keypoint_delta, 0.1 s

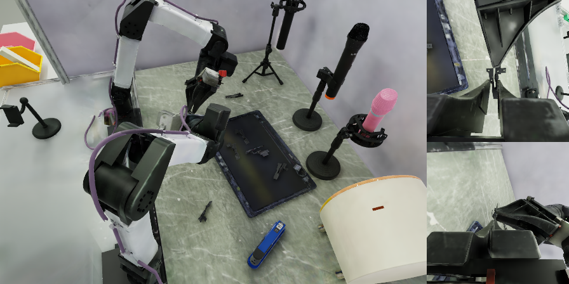R -66 607 571, -53 31 79, 25 -83 49, 1. L -65 617 616, -20 50 -84, -86 -50 -9, 15. Camera 741, 1 79 61, 100 -1 0

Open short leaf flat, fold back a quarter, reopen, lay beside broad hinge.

R500497497499501499494507494 L500500497514504500488489497
